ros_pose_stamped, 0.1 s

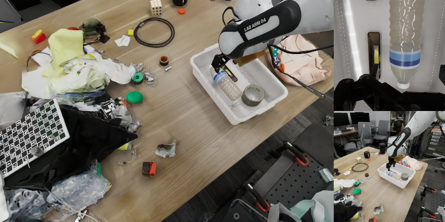R 600 -135 106, 2 2 -100, 16 99 2, 84. Camera 310 406 826, 35 -28 -89, -62 -78 0
pose: {position: {x: 0.6002, y: -0.1355, z: 0.1064}, orientation: {x: 0.079, y: 0.997, z: 0.008, w: 0.011}}
gripper: {position: 0.0842}

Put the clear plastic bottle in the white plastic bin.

pose: {position: {x: 0.5687, y: -0.1322, z: 0.1689}, orientation: {x: 0.079, y: 0.997, z: 0.000, w: 0.000}}
